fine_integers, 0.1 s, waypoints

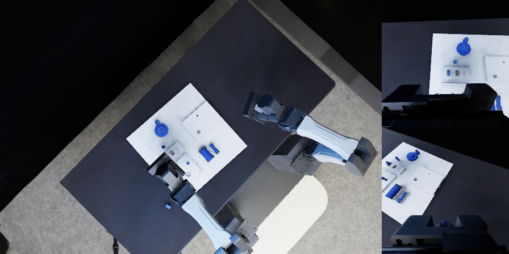R 317 -197 109, 56 20 -80, 35 -94 1, 13. L 410 207 90, 50 -5 -87, -9 -100 1, 33. Camera 402 99 1428, 5 -6 -100, -75 -66 0
31733,-19718,10876,-28426,-5217,-9466,1279,40965,20723,8975,30024,-1346,8032,3287

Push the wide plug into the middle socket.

32001,-15613,11711,-28308,-5940,-8665,0,36181,26773,8877,30348,433,8404,3216
